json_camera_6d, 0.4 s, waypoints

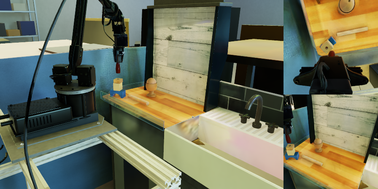R -93 -140 938, 0 95 31, 47 27 -84, 16. Camera 324, 0 -95 -32
{"arm": {"position": [-0.093, -0.140, 0.938], "rotation": [0.881, -0.146, 0.450, 0.473, 0.273, -0.838], "gripper": 0.016}}

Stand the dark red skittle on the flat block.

{"arm": {"position": [-0.098, -0.136, 0.945], "rotation": [0.878, -0.160, 0.451, 0.478, 0.262, -0.838], "gripper": 0.000}}
